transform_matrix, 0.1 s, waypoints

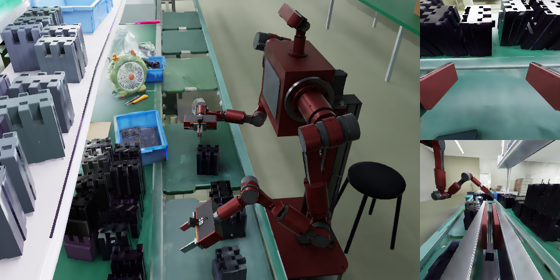R 368 -142 210, 11 99 4, 99 -11 1, 4. L 469 420 144, 78 -1 -63, -2 -100 -1, 91. Camera 473 1313 1171, -9 -82 -56, -99 10 0
right matrix: -0.010 0.993 0.114 0.368 -0.037 -0.115 0.993 -0.142 0.999 0.006 0.038 0.210; gripper: 0.004
left matrix: 0.631 -0.019 0.775 0.469 -0.023 -1.000 -0.006 0.420 0.775 -0.014 -0.632 0.144; gripper: 0.091

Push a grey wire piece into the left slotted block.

right matrix: -0.012 0.993 0.118 0.368 -0.060 -0.118 0.991 -0.142 0.998 0.005 0.061 0.190; gripper: 0.000
left matrix: 0.632 -0.019 0.775 0.468 -0.023 -1.000 -0.006 0.418 0.775 -0.015 -0.632 0.142
